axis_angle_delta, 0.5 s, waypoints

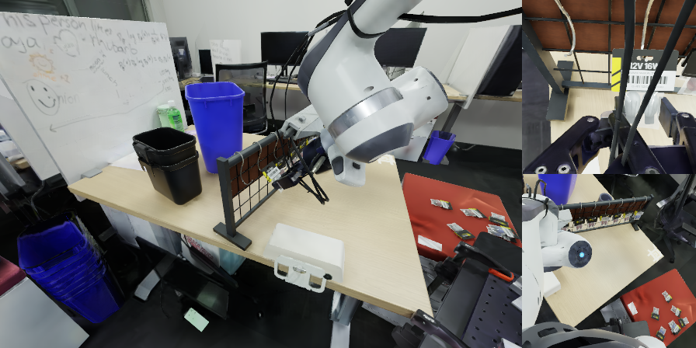R 551 204 152, 64 23 -73, 34 -94 0, 37. Camera 229 513 460, 67 -51 -54, -61 -79 -1

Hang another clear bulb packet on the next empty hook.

position: 1.2 0.3 -1.8; rotation: 0.30 -0.95 0.00 5.4; gripper: 2.6
